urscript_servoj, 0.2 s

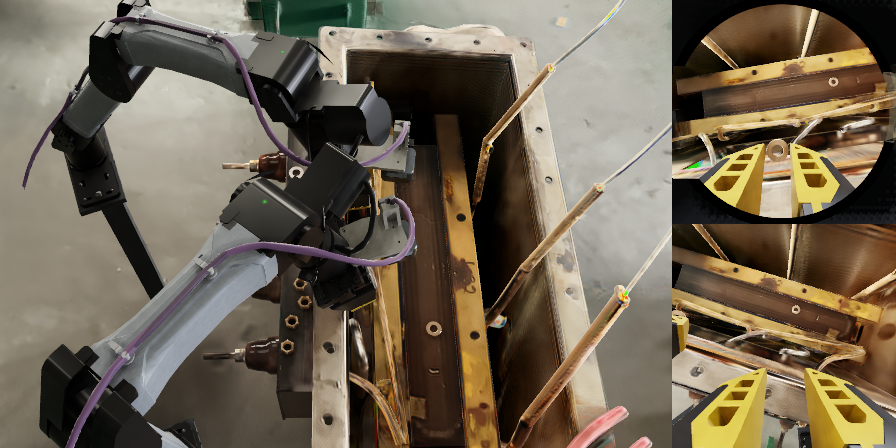R joints 29 83 83 -67 14 31, 304 -186 902, 44 -3 -90, -9 -100 -1, 33. L joints -47 127 132 -69 -9 -14, 375 -52 874, 40 -21 -89, -51 -86 -3, 22. Camera 127 -543 1702, 19 47 -86, 93 -38 0
servoj([0.5096, 1.4548, 1.4523, -1.1717, 0.2434, 0.5471]) # right
rq_move(165) # right
servoj([-0.8129, 2.2227, 2.3094, -1.2118, -0.1495, -0.2403]) # left
rq_move(196) # left

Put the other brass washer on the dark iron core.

servoj([0.6240, 1.3542, 1.4417, -1.2943, 0.3046, 0.6591]) # right
servoj([-0.7742, 2.3283, 2.4204, -1.1252, -0.0808, -0.1226]) # left
rq_move(255) # left
